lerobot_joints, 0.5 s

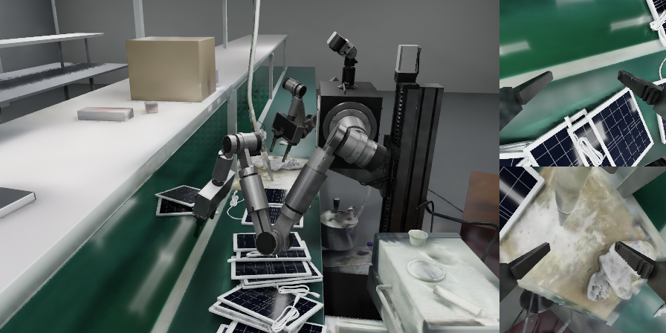R joints 138 -47 -92 -135 78 143 11, 253 -404 119, 31 -1 -95, 63 -75 22, 92. L joints -117 -79 119 -131 -31 123 -35, 423 290 112, 31 -23 -92, -27 -95 15, 92. Camera 122 1425 728, 13 -93 -34, -99 -14 0
{"right_j1.pos": 137.6, "right_j2.pos": -47.0, "right_j3.pos": -91.8, "right_j4.pos": -134.7, "right_j5.pos": 78.3, "right_j6.pos": 142.6, "right_j7.pos": 11.0, "right_grip.pos": 100, "left_j1.pos": -117.5, "left_j2.pos": -79.0, "left_j3.pos": 118.6, "left_j4.pos": -130.7, "left_j5.pos": -30.7, "left_j6.pos": 122.5, "left_j7.pos": -35.5, "left_grip.pos": 100}

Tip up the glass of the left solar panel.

{"right_j1.pos": 137.1, "right_j2.pos": -46.8, "right_j3.pos": -91.4, "right_j4.pos": -135.0, "right_j5.pos": 78.6, "right_j6.pos": 142.4, "right_j7.pos": 11.0, "right_grip.pos": 100, "left_j1.pos": -114.9, "left_j2.pos": -71.7, "left_j3.pos": 134.6, "left_j4.pos": -127.3, "left_j5.pos": -55.2, "left_j6.pos": 94.7, "left_j7.pos": -49.3, "left_grip.pos": 100}
